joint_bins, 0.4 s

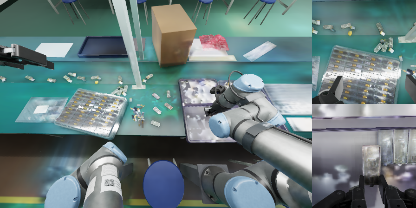R joints -72 -83 -140 -47 90 15, 355 -331 45, 0 0 -100, 3 -100 0, 22. L joints -45 -54 -111 -84 71 40, 374 374 408, 48 2 -88, 1 -100 -2, 88. Camera 125 0 640, 45 1 -89, 1 -100 0

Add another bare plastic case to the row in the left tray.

128 118 123 143 128 128 23 128 128 128 128 128 128 255
